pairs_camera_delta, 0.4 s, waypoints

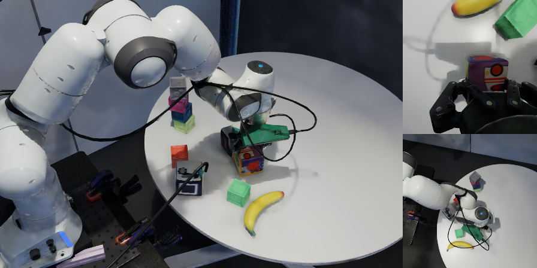R 153 65 1356, 0 70 71, -98 14 -15, 69. Camera 1064, 0 -70 -71

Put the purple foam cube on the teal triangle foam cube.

position x=-21 y=-32 z=-50 rotation rx=+0.2 ry=-2.4 rz=-2.3 grip=-40
